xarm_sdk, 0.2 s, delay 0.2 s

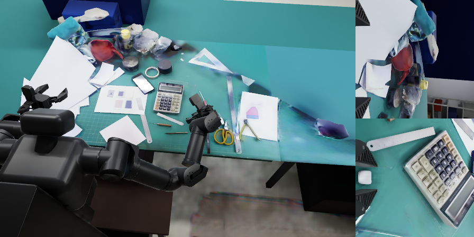R 461 -495 22, 40 41 -82, 73 -69 0, 38. L 481 223 200, 95 -17 -28, -16 -99 3, 108. Camera -351 -492 1257, 54 5 -84, 9 -100 0
right.set_servo_cartesian([460.5, -495.5, 21.5, 179.7, -34.9, 46.8])
right.set_gripper_position(296)
left.set_servo_cartesian([481.3, 223.2, 199.5, 174.8, -73.9, -4.5])
left.set_gripper_position(850)

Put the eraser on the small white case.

right.set_servo_cartesian([460.8, -495.0, 21.2, 179.8, -35.0, 46.7])
right.set_gripper_position(0)
